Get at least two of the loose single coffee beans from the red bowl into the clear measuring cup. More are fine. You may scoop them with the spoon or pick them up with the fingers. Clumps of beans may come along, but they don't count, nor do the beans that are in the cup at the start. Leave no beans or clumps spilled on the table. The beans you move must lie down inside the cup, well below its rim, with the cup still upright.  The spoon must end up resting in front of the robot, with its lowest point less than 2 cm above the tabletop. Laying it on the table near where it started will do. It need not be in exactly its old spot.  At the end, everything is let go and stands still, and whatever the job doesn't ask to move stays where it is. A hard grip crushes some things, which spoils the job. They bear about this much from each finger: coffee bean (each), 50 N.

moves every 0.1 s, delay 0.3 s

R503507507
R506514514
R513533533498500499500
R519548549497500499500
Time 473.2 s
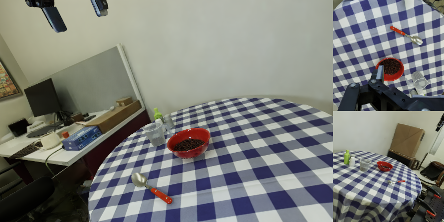C517 R471482327496599516406491534084e385414235

R523561561496500500500
R526567566495501501500
R528569567494501501500
R530568566494502500500
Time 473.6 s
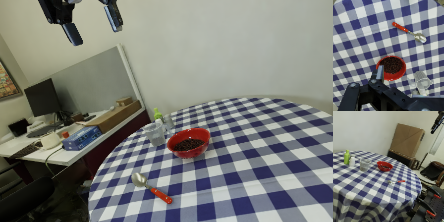C517 R474490335498599516406493533084e389411241

R532566567495502500500
R533566567495502500500
R533567567495501499500
R533569566495501499500
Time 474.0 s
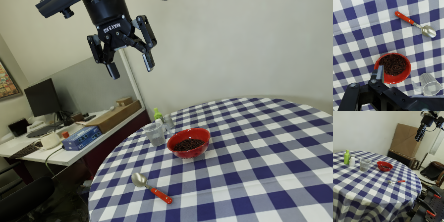C517 R479511352498599511406494532084e403405262

R531571566495500499500
R531573565496500499500
R530573561496499499500
R529572558497499499500
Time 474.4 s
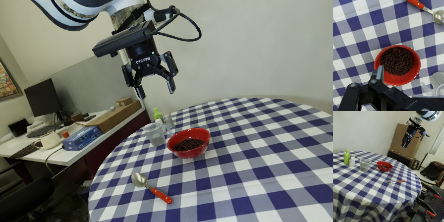C517 R486530369499600506406496534084e416408288

R525564550
R522555543498499499500
R518539533
R515526525
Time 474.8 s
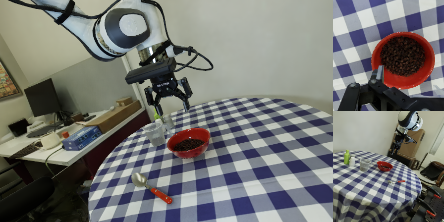C517 R492551384499600501406499534084e425419311

R511513518
R508505513
R506500510
R505499509
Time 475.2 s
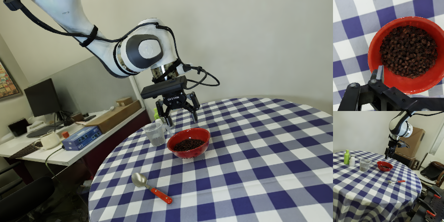C517 R495564391500600498406501533084e429429322

R503499506
R502501504
R500502502
hold
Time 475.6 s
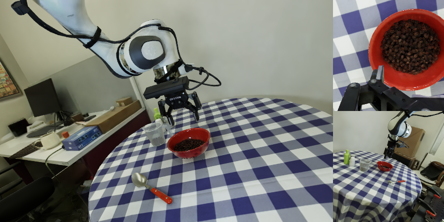C517 R497565393500600499406501534084e430430323

hold
hold
hold
hold
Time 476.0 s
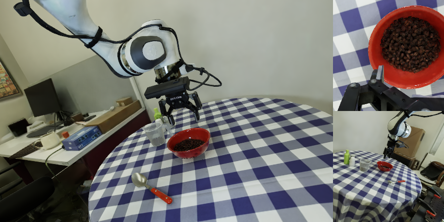C517 R497565394500600500406500534084e431431324

R498505498500500500460
R496512497500500500460
R495526496500500500460
R494538495500500500464
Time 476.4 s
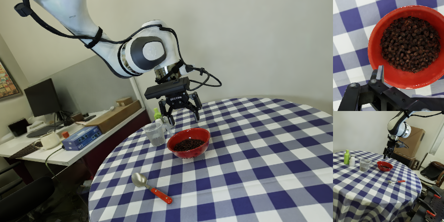C517 R497565394500600500406500534082e431431324

R495547495500500500473
R496551495500500500481
R498542496500500500490
R500531499
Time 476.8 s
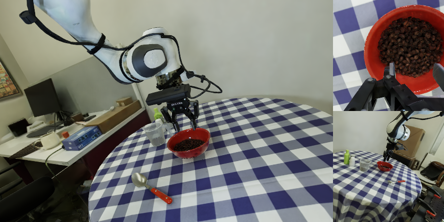C517 R496572394500600500406500534051e432434326

R501518501
R502510503
R501505503
R501504502
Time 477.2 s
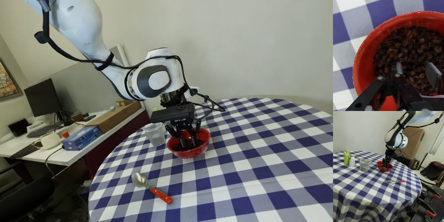C517 R495585392500600500406500534036e435440330

R500504501
R500504501
R500504501
R500504501
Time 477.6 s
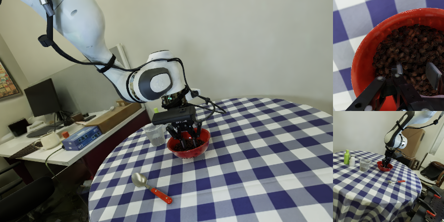C517 R495586393500600500406500534036e435442331

R500504500
R499504500
R499504500
R499504500
R499504500
R499504500
R499504500
R499504499
R499504499
R499504499
R499496499
R499488499
R499487499
R499486498
R499487498
R499488498
R499488498499483500500
R499488498499467500500
R500488498499455500500
R502488497499449499500
R503487496499463499500
R503486496499478499500
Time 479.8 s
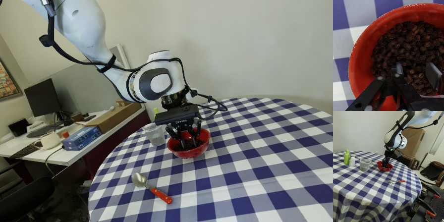C517 R494586394499600501401499515036e436442330

R502486496499489499500
R500486497498494498500
R500486497498496498500
R500486496498498498500
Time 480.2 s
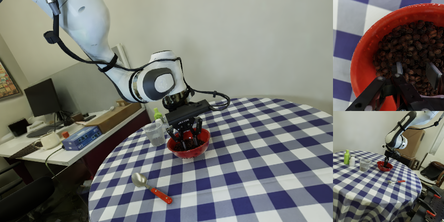C517 R495587394499600502402499481036e440442328

R500487496
R498489495
R497493494
R496496493
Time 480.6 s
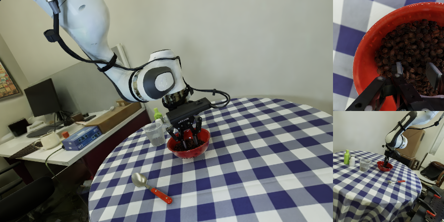C517 R496586395500600501403500476036e440442327

R497499494
R498501496
R500501498
hold
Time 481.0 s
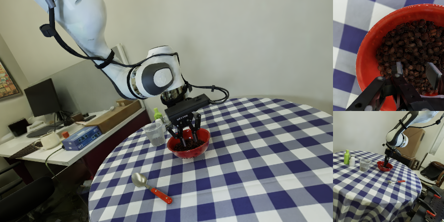C517 R495583394500600501403500476036e439440326

hold
hold
hold
hold
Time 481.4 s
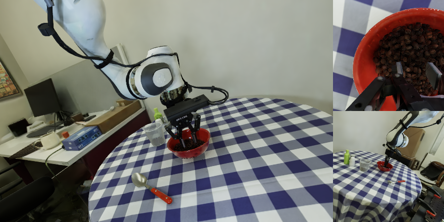C517 R495583393500600500403500477036e439439326

hold
hold
hold
hold
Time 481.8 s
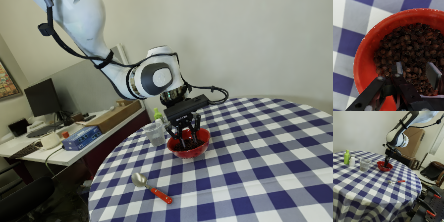C517 R495583393500600500403500477036e439440326

R500505501
R500510500
R500512500
R500514500
R500514501
R501513502
R502511503
R503509504
R503508505
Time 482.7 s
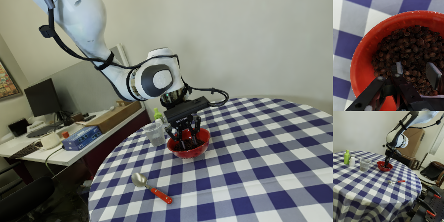C517 R494585392500600499403499477036e439440327

R503508505
R503507505
R503506505
R502504504
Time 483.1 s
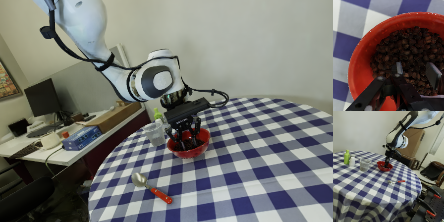C517 R494586392499600499403499477036e439441327

R501502503
hold
hold
hold
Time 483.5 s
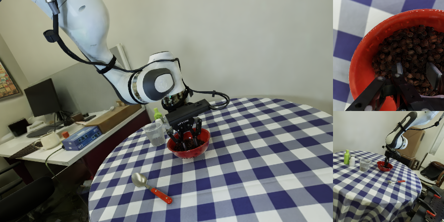C517 R495587393500600499403500477036e440442328

hold
hold
hold
R499500500501500501463
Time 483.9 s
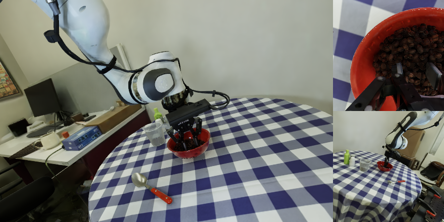C517 R495587393501600500403501477036e440442328

R499500500500500501463
R498501499500500501466
R497502498500500501475
R497502497500500501484
R497502496500500501486
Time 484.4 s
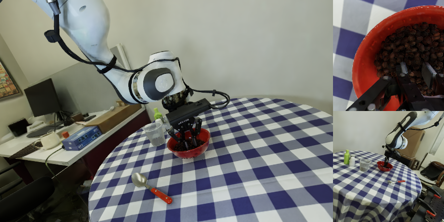C517 R496587394501600500403501477021e440442328

R497502496499500501486
R497502497499499501486
R497502497
R497502497
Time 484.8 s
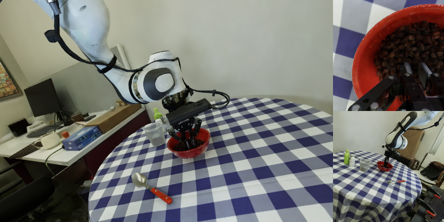C517 R496587394501600501403501477014e440442327

R497502497
R497502497
R497502497
R498502497
R498502497
R497502497
R497502497
R498502497
R498502497
R497494497
R497487497
R491466503
R486445509
R474432523
R464426534
R454435543
R449448547
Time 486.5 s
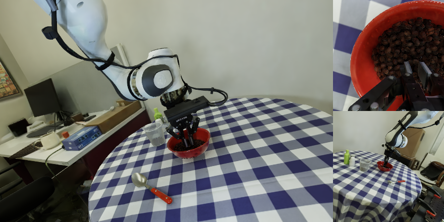C517 R493582396499600500403499476014e439440327

R448463550
R451474552499502498490
R458482549499502497490
R465487547498502497490
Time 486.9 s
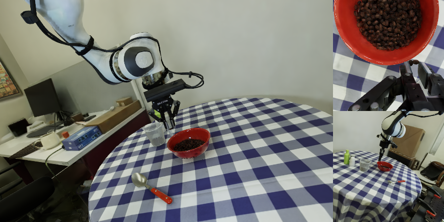C517 R479567409498600501403498475014e430433326

R478491537498501496490
R489493529498501496490
R500493518499501496490
R507492510499501497490
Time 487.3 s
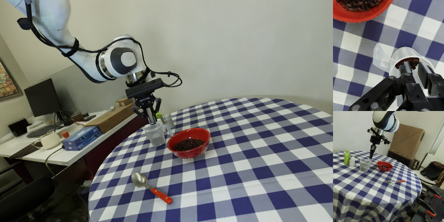C517 R462563423497600501403497476014e424434330

R510491506499501497490
R510490504499501497490
R509489504499501497490
R508489504499501497490
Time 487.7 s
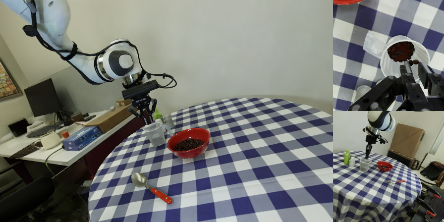C517 R458564428497600501403497476014e422436332

R507491503499501497490
R505494501
R503497499
R502499499
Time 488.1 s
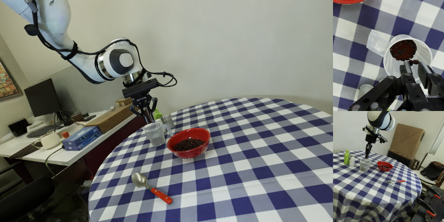C517 R459563428498600501403499476014e422436332

R500499499
hold
hold
hold
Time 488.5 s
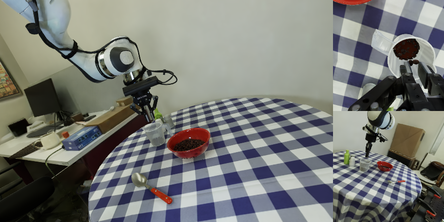C517 R461562429500600500403500477014e422436332

hold
hold
hold
hold
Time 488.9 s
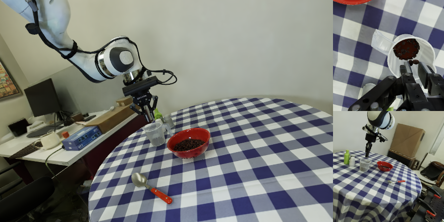C517 R460562429500600500403500477014e422436333

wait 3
R498504499
R497509500
R496519500
R496529501
R497537502
R499541504
R500539507
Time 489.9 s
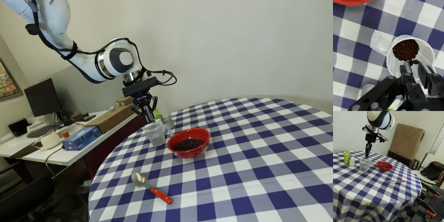C517 R460563428500600499403500477014e422437333

R501536508
R501527510
R502520511503500500490
R502513511503500500490
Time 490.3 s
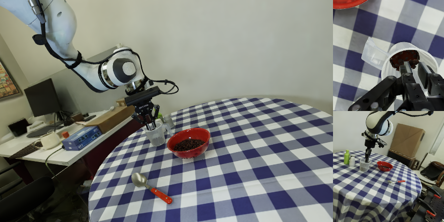C517 R459573426500600497403499477014e423441336

R502509511503500500490
R502507511503501500490
R501507510503501500490
R501507509503500500514
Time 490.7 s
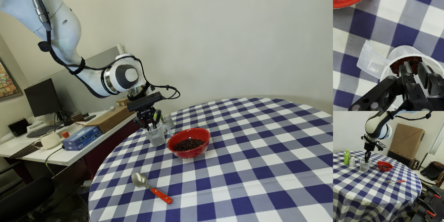C517 R459577426500600497403499476014e423444338

R501507509503500500507
R501507508503500500507
R500505506
R499496504
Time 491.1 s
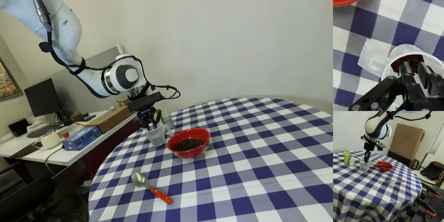C517 R459578427500600498403500477017e423444338

R498486502
R499465501
R498446499
R494431500
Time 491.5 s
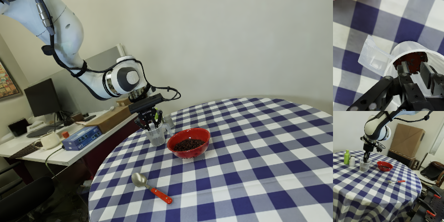C517 R460579429501600500403501476020e423445338

R490422500
R487435500497500502540
R486452499497500501540
R489474495497500501540
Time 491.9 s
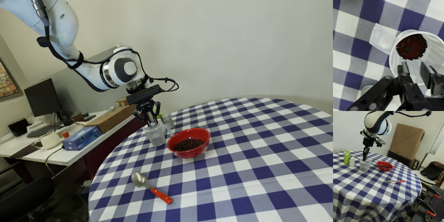C517 R460568433501600503403502477020e423441336

R492489492497500501540
R495496490496501501540
R497496489496501501536
R497496490497500501528
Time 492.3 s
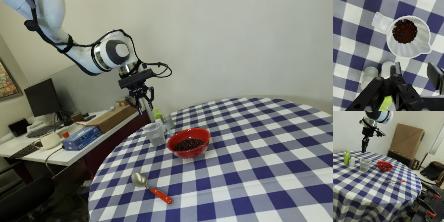C517 R458554436501600503403501476043e421436333

R498496491497500500520
R498495492498500500512
R499495494
R499495495
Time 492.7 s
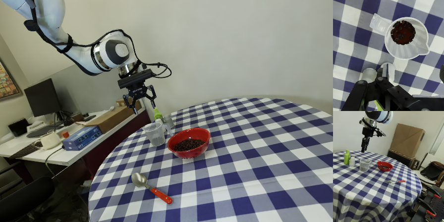C517 R457554435500600502403500477075e421436333

R500496496
R500498497
R500500497
R499501497
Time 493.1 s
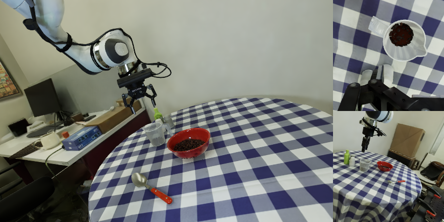C517 R457553434500600501403500477083e420435332

R499501498
hold
hold
hold
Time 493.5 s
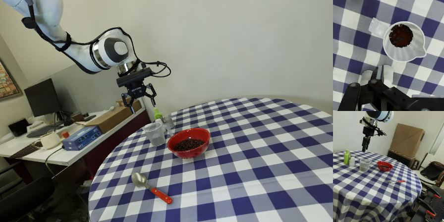C517 R457553433500600500403500477083e420435332

hold
R501501501
R501501501
R501501501
R502501502
R502500502
R501500501
R501501501
hold
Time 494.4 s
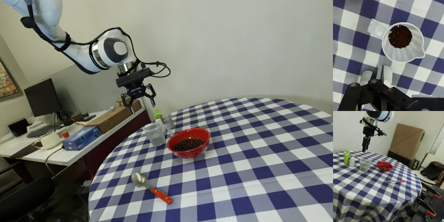C517 R456553433500600500403500477083e420434332

hold
hold
hold
hold
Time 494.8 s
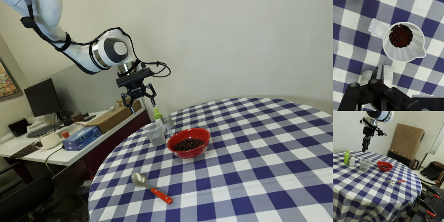C517 R457553433500600500403500477083e420434332

hold
hold
hold
hold
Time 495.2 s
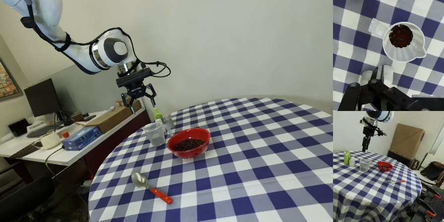C517 R457553433500600500403500477083e420434332

done
